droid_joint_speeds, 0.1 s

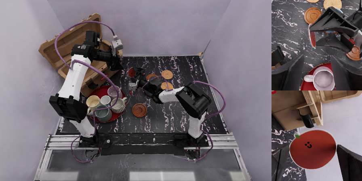R joints 41 112 53 62 -15 -69, 402 60 188, 56 83 5, 25 -22 94, 87. L joints -10 101 112 -63 48 42, 379 123 311, 28 -81 -52, -94 -33 0, 47. Camera -125 23 852, 51 2 -86, 0 -100 -3

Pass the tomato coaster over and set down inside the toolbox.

[0.01, -0.03, 0.01, 0.04, 0.02, -0.02, 0.10, 0.00, 0.00, -0.02, 0.03, 0.00, 0.00, 0.48]
